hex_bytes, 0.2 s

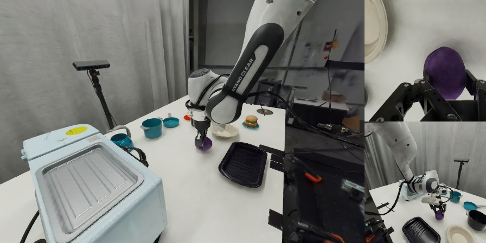R 89 398 543, 10 97 21, -36 23 -90, 55. Camera 442, -1 46 89, 100 3 0

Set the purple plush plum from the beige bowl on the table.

8087FC7FA800800800D39
